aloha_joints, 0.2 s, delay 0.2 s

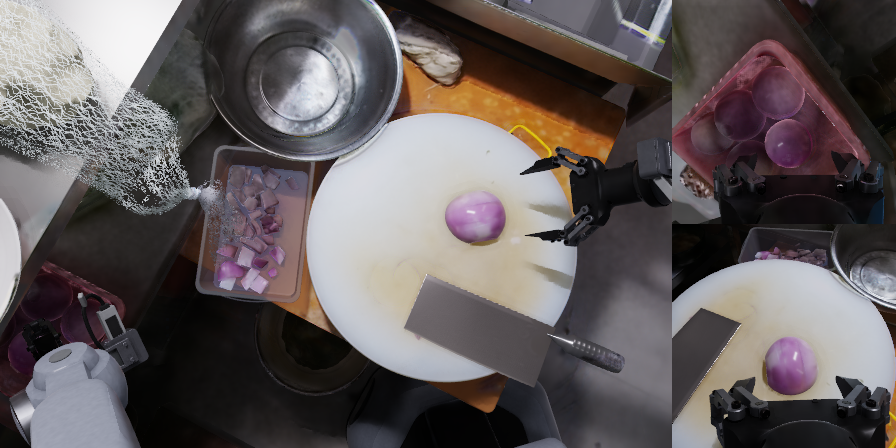R joints -111 -32 69 113 76 -23 -36, 424 -103 153, 15 60 -79, 97 -25 0, 90. L joints 93 65 2 -104 -56 8 13, 401 619 118, 20 46 -86, -95 -12 -29, 83. Camera 337 207 1012, 15 -4 -99, -27 -96 0
[1.630, 1.130, 0.039, -1.815, -0.975, 0.146, 0.218, 0.93, -1.940, -0.560, 1.213, 1.978, 1.322, -0.406, -0.633, 1.00]

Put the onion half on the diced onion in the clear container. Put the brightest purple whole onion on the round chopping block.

[1.651, 1.121, 0.051, -1.790, -0.947, 0.130, 0.213, 0.93, -1.935, -0.604, 1.199, 1.966, 1.329, -0.384, -0.637, 1.00]
